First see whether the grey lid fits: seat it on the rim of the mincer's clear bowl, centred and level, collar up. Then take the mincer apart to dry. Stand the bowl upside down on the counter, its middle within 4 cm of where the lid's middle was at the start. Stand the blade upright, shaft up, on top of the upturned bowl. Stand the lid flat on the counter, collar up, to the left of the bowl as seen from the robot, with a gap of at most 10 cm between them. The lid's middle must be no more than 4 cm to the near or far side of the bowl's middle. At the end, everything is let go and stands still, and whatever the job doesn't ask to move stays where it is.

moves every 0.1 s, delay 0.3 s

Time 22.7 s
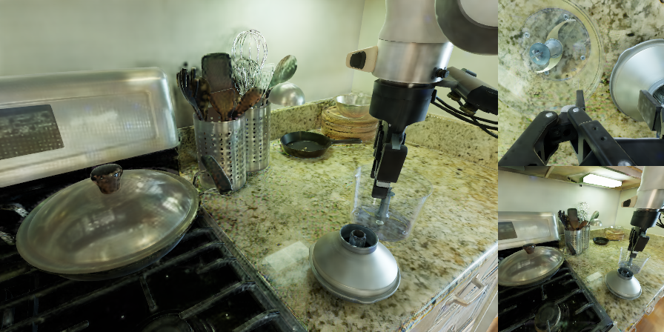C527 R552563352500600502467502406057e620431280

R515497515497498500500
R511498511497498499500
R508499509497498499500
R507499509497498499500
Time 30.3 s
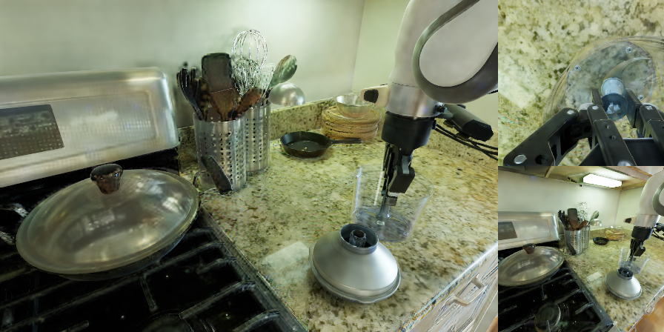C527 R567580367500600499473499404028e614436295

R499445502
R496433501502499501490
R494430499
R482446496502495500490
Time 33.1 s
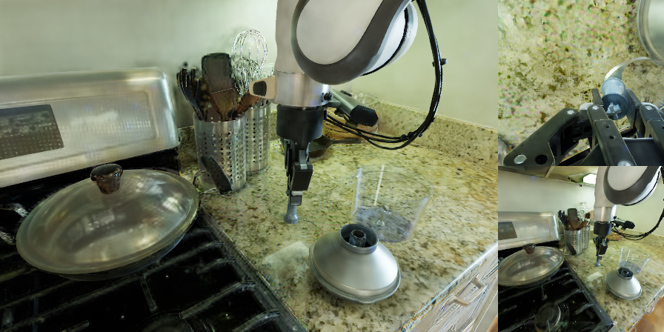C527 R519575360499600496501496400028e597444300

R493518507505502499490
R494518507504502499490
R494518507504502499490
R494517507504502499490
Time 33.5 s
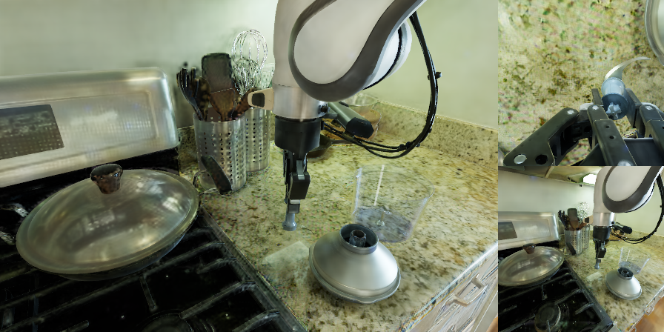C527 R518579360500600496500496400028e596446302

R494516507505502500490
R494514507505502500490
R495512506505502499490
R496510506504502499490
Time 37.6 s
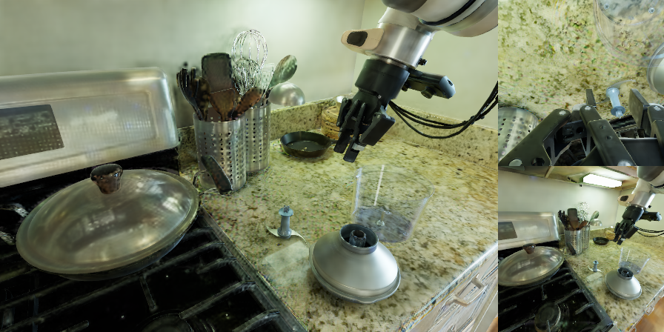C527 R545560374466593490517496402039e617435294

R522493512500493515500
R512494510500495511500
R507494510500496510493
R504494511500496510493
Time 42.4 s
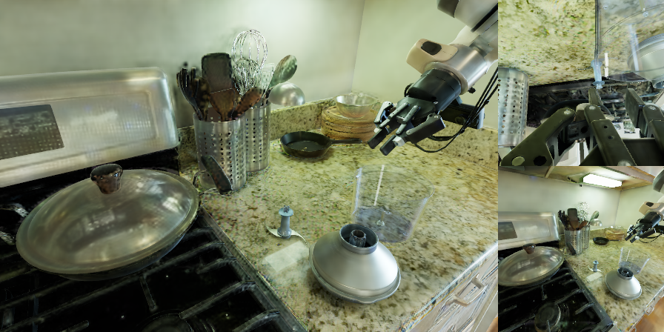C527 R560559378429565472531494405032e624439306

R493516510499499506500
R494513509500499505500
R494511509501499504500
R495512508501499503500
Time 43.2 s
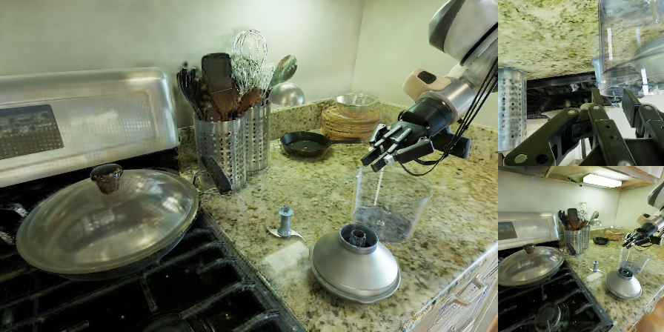C527 R558567378422554469532491406026e624445316

R499508510
R499507509
R499507509
R499506508
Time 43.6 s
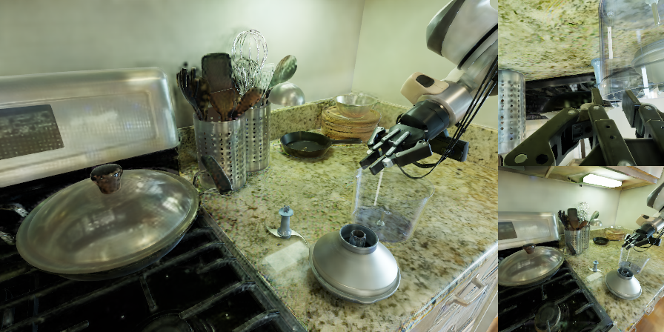C527 R557568377422554468532491406026e624446317

R500505506
R500503504
hold
R500498499
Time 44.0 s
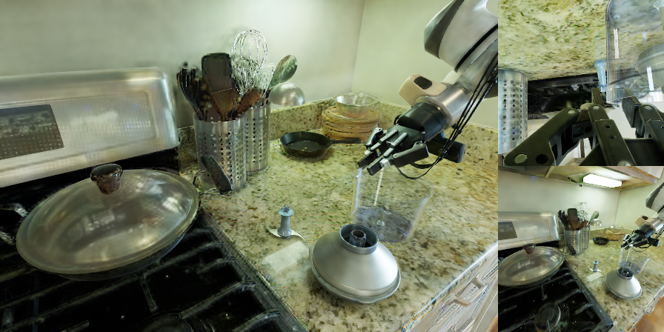C527 R557570379421553469533493406026e623447319

R500497498
R500497498
R500497498
R501497498
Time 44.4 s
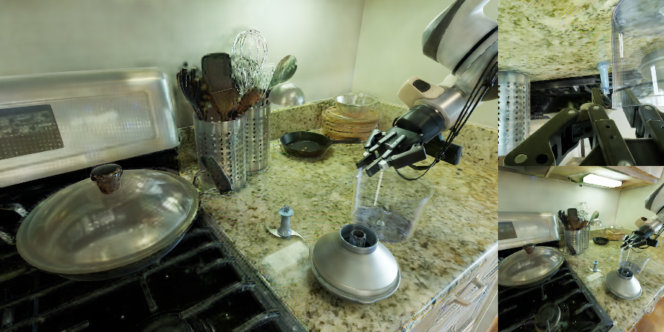C527 R557571380421552469533493406026e624448320

R501498498
R501498498
R501498499
R501498499
R501498499
R501498498
R501499498
R501500498
R501500498
R501501498
R501500498
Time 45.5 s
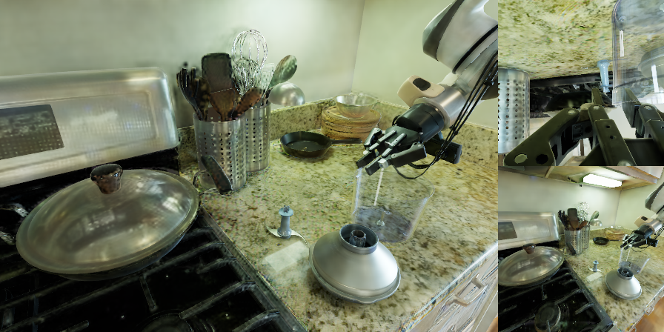C527 R557570380421552469533493406026e624448320

hold
hold
hold
hold
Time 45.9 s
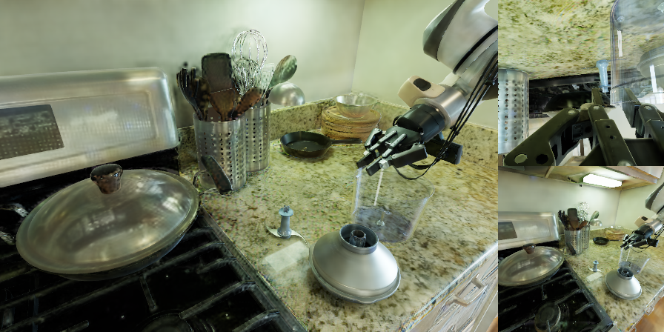C527 R557570380421552468533493406026e624448320

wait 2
R500501500500500499474
R500501500500500499474
R500501500500500499476
R500501500500500499486
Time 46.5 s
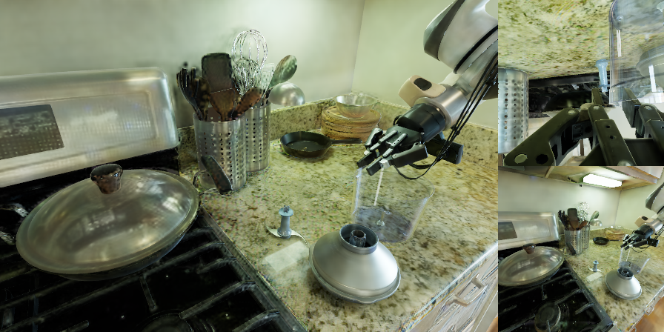C527 R557570380421552468533493406025e624448320

R500501500500500499495
R500501501500500499495
R500501501500500499495
hold
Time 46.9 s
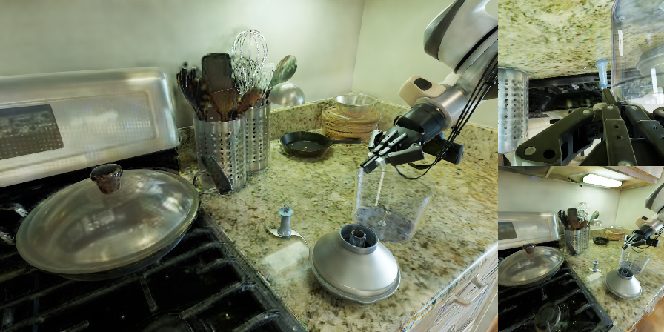C527 R557570379421552468533493406005e624448319

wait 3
R500492501
R500483501
R504471503502501495495
R508463505503501491495
R514459507506502484495
R519459508507503480495
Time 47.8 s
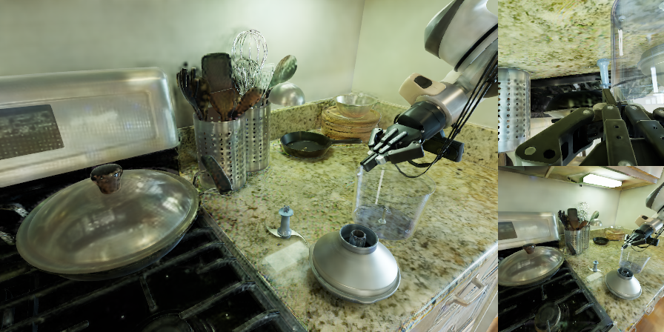C527 R557568380421553469532493405005e624446318

R521462509508504477495
R522466509509505476495
R524475510509505476495
R525482510508505476495
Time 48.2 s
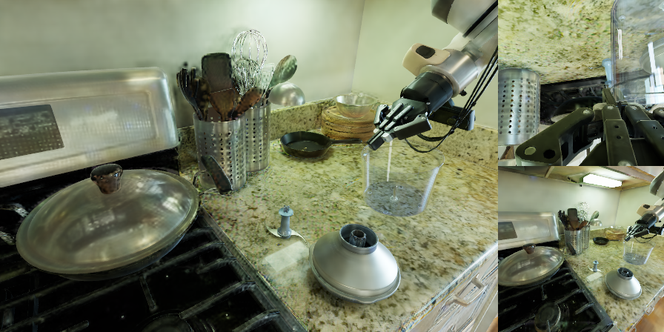C527 R561558385430566475528494404005e624440309

R526490511508505476495
R526494513508505476495
R526496515508505476495
R525496515508505475495
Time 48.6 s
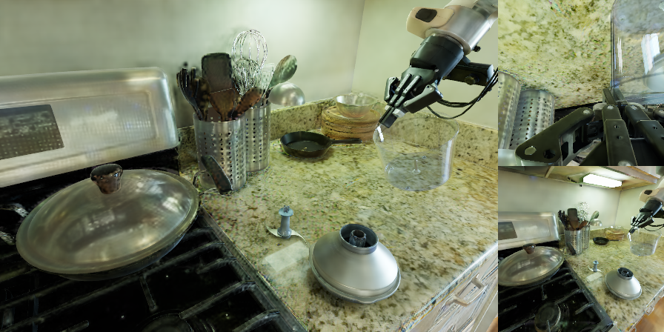C527 R568549390448584486522497403005e624435297

R525496516508505475495
R525496516509505476495
R524500517509505476495
R524504518509505476495
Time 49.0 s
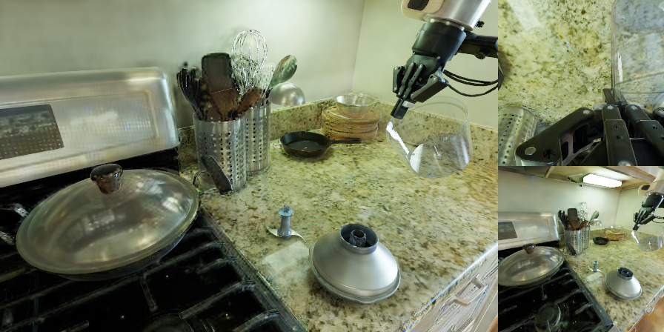C527 R576547395472596497517501401005e624433293

R524509518508505476495
R524512519508505476495
R523516521508505476495
R523518523508505476495
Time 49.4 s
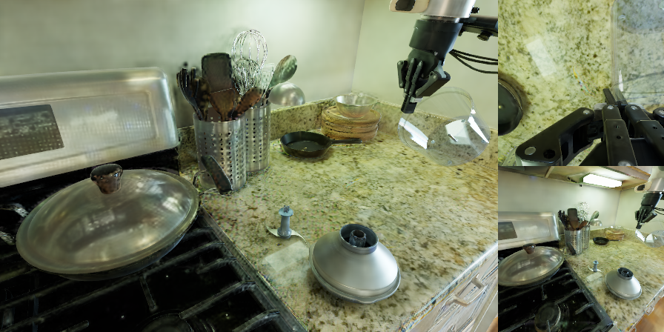C527 R584546399497600508512508401005e624433292

R522519524507506475495
R522518525507506475495
R520518524507506474495
R519518523507506473495
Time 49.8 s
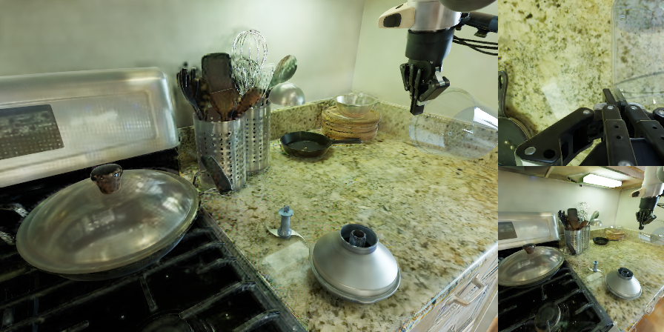C527 R591548403522596518510516402005e622434294

R515520520507506473495
R512521518507506473495
R510521517507506472495
R510521517507506472495
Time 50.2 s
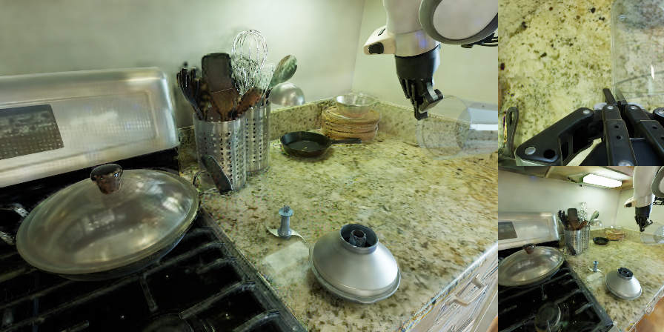C527 R597552408545586525509523403005e617437300

R510521517508506472495
R510521517508507471495
R509521516508507471495
R507522515509506471495
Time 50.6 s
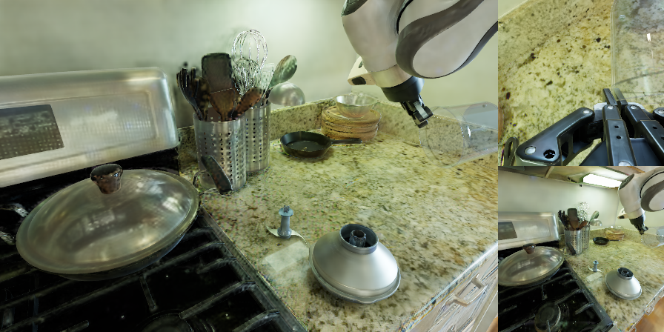C527 R600557409566570528510529405005e609443307

R504523514509506471495
R503523512509506470495
R502523511509506470495
R501523510509506470495
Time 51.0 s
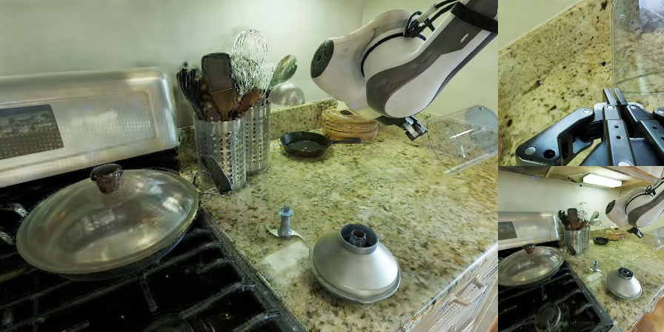C527 R602562411583548529512535407005e598453315

R500523510508506472495
R499522509507505475495
R499517509505504481495
R499515508503503487495
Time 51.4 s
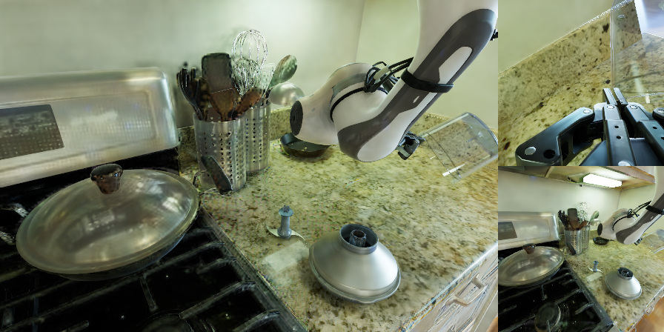C527 R603568411593523528517541410005e586468321

R500512506502502491495
R501509504501502493495
R502508503500502493495
R502508501500502493495
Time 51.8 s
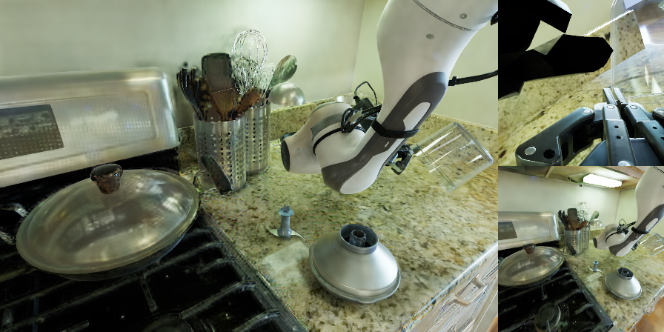C527 R603574413596508526520543412005e579482324

R502510500499502494495
R502511499499502494495
R502509499499502495495
R503507499499502495495
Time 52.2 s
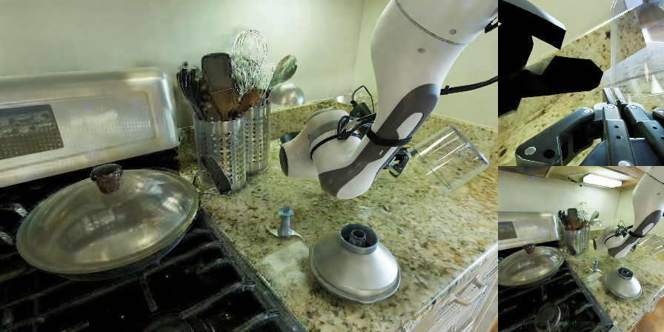C527 R602576414596506526521544412005e579485325

R503506499499502495495
R503506499499502496495
R503506498499502496495
R503506498499502496495
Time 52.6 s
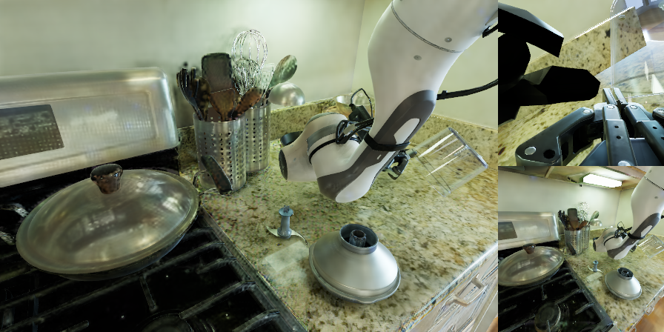C527 R602577414596505526521544412005e578487325

R502506498499501496495
R501505499499501497495
R500504500
R500503501
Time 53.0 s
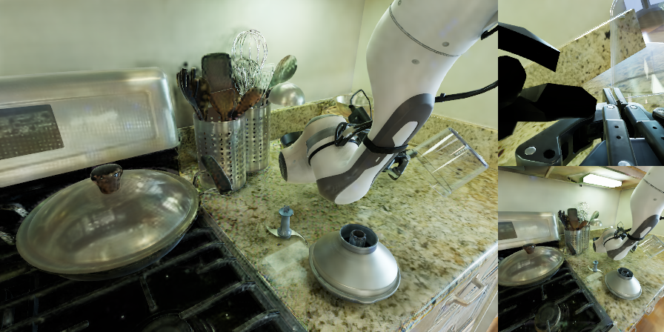C527 R603578414597503525521544412005e578489325

R500503501
R500502500
hold
hold
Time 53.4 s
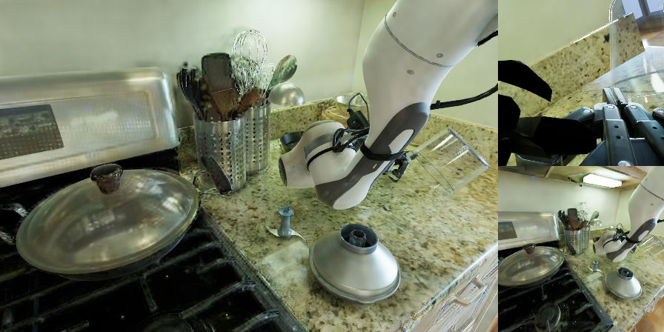C527 R603578414597501524522543412005e577491326

R499504501499500503514
R497507501499500504500
R495511501498500506506
R495512500498500508500
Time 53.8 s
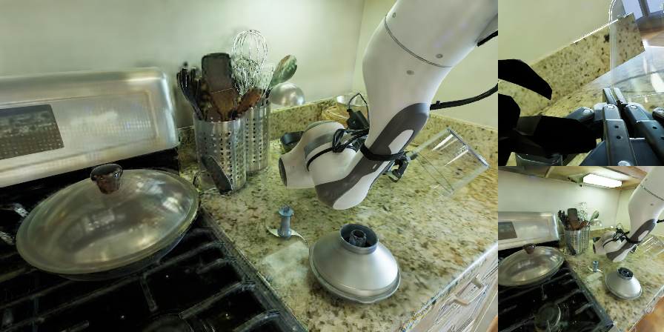C527 R603578414597501524522542412005e577491326

R495514499497501510494
R495515497497502511500
R495514496496502513500
R495513495496503515500
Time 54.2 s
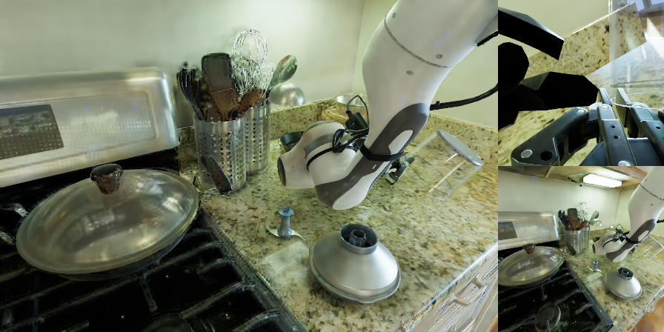C527 R601582415596505526522542412012e577491326

R495511494496503516500
R495509493496503516500
R494504491496502514500
R492502490496502513500
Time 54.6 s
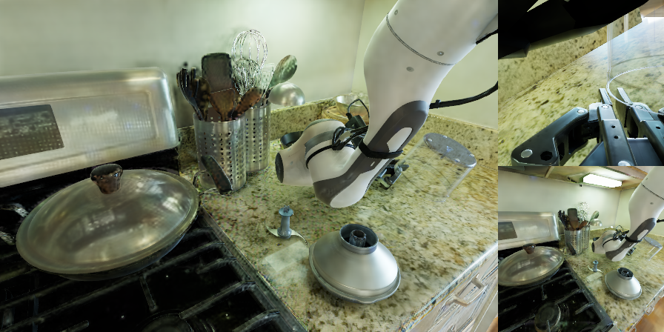C527 R599587415595515526518542411013e578491327

R490500487496502510500
R489498486497501508500
R487491486497501508500
R486485486497501508500
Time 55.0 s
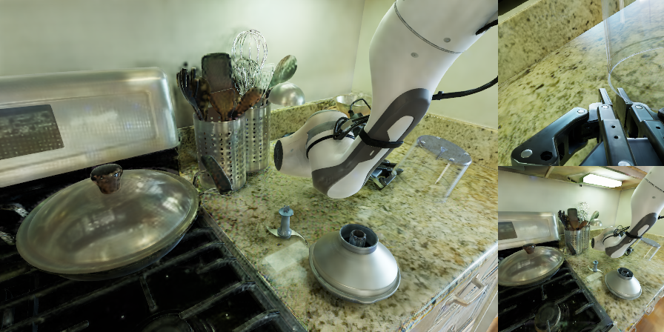C527 R596590416593526525512542410013e580488328

R484470484496502513507
R483457482495502517507
R482447476493502523512
R483442470493502526507
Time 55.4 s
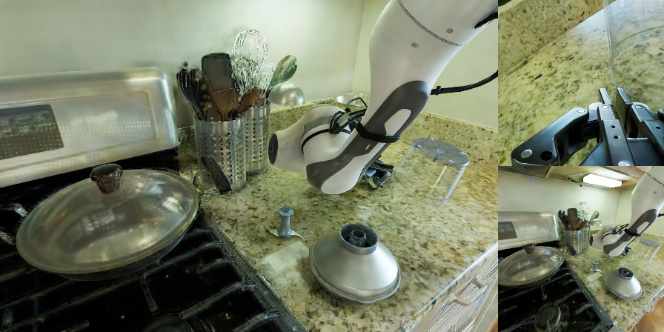C527 R591590414592532525510541410014e581485327

R484442464492502529512
R484445460493502529507
R481456457493501527510
R477467455494500525505
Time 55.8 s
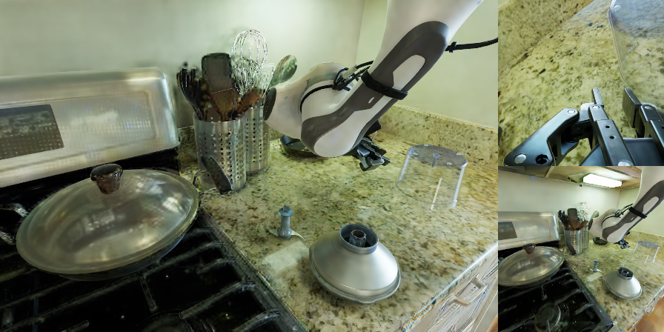C527 R583578412584550521500539408027e586471323

R478479459495500520500
R474487459495500518500
R471494460495500517500
R468497460496500517500
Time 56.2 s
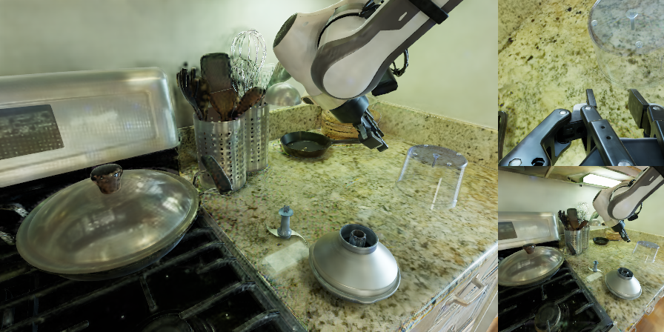C527 R575566404568571516489532406038e596455316

R478496468497500513500
R478495468497500513507
R475494467497501514507
R470494464496501516506
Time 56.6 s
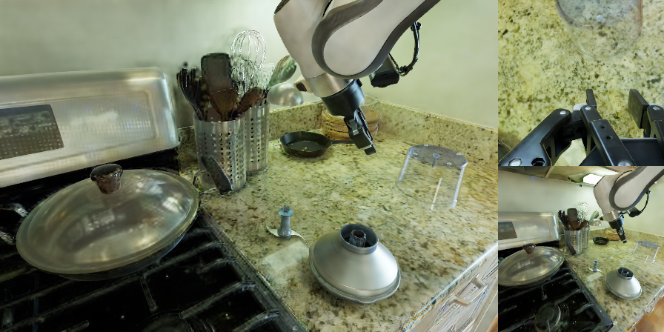C527 R564565395556582513484526405038e599449311

R478493469497501512500
R478493469497500513500
R475494468497500514500
R471494465497501516500
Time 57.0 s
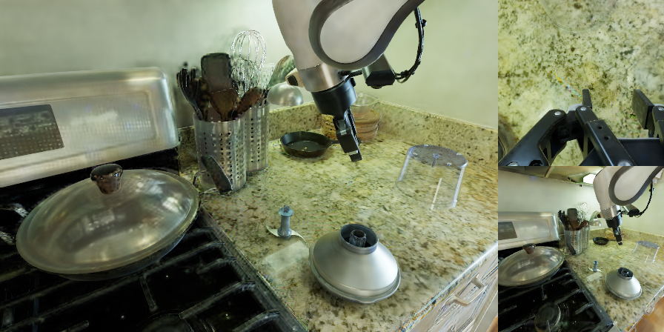C527 R554565388545589510480521404045e600447308

R479494470497500512500
R479494469497500512507
R476495468497500513507
R471496466497500515505
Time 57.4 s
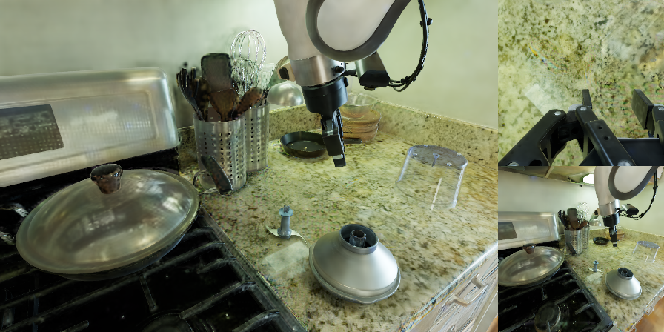C527 R544565381533594507477515404045e602445306

R480496471497500511500
R479499472498500511500
R478502474498500511500
R477504475498500510500
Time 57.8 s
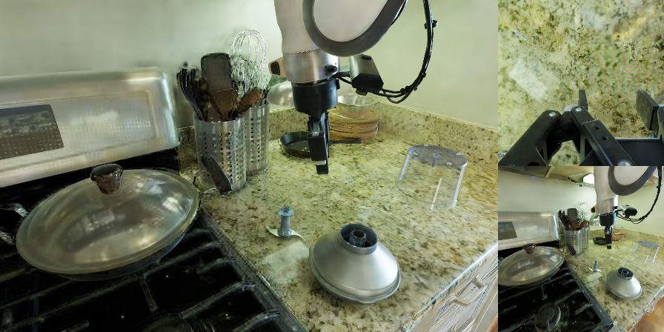C527 R534565374521598504474510404052e602444304

R480504476498500509500
R488502482498500506500
R490503484498500505500
R491504486498500505500
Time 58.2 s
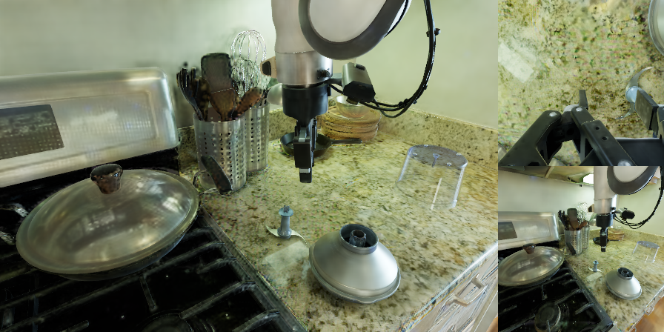C527 R525567368510599503473505404052e602443303

R491505487498500505500
R492506487498500504500
R493505488498500504500
R494505488499500504500
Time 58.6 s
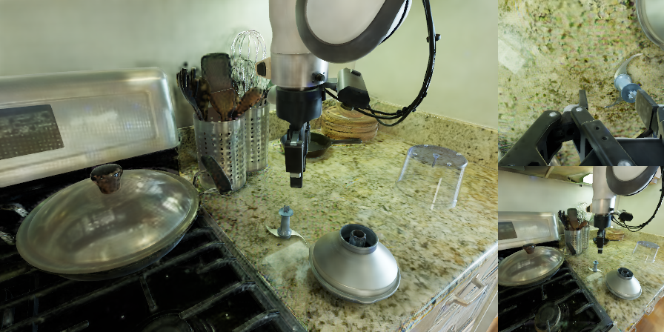C527 R521567366506600502473503404052e602443303

R494504489499500503500
R494504488499500503500
R496503489498500503500
R498502490
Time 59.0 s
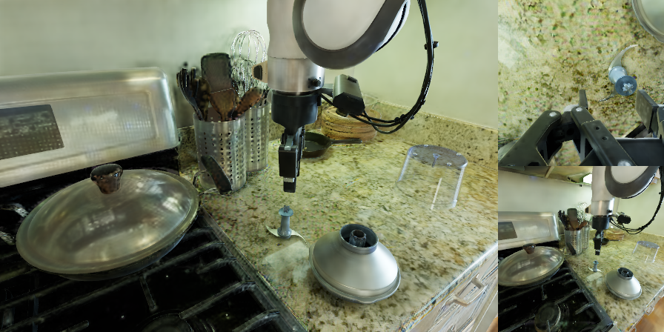C527 R518569364503600501473502404052e601444304

R500501491
R501500492
R502500492
R502500493
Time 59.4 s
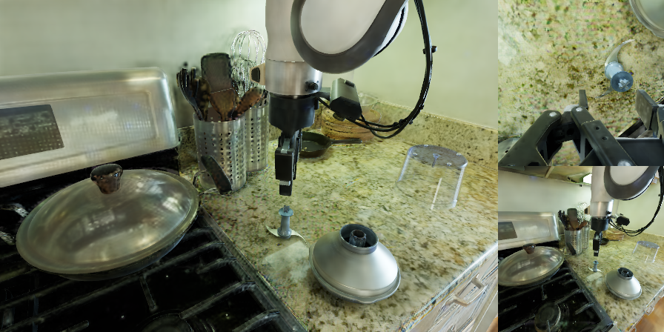C527 R516570363501600501473501404052e600444304

R503499495
R504497498
R504496499
R503496500
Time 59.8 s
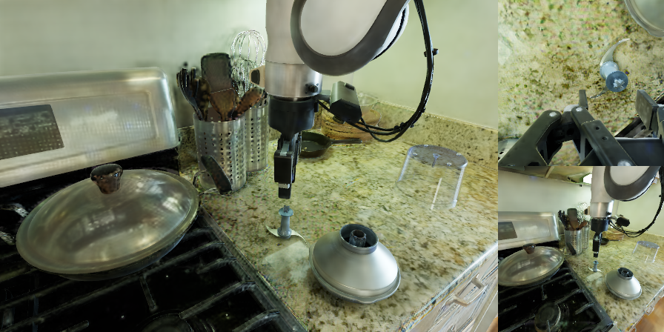C527 R516571362500600499472499404052e600444304

R502496499
R501498499
hold
hold
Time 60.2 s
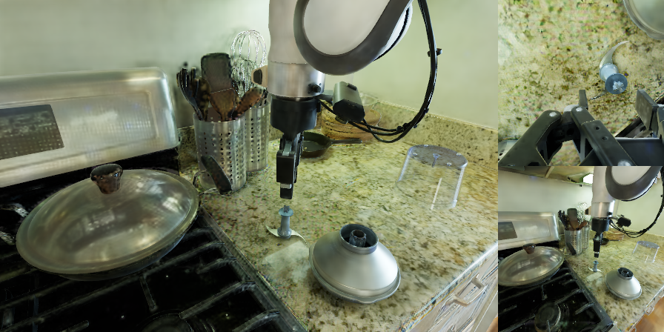C527 R516570362500600499473499404052e601444304

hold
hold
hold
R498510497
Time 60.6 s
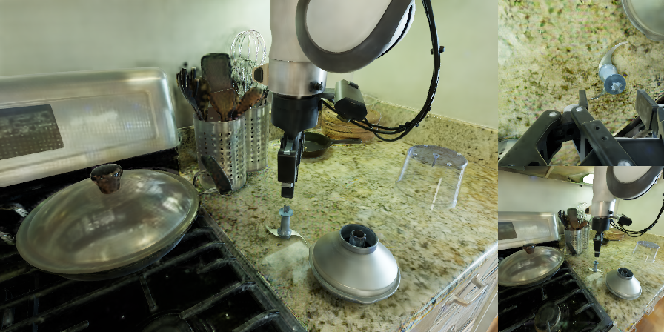C527 R517570361500600499473499404052e601443303

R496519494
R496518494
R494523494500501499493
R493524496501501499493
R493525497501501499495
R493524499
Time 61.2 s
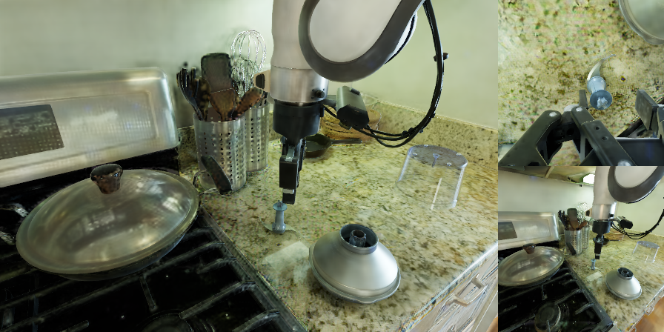C527 R517572360499600499473499404051e601444304

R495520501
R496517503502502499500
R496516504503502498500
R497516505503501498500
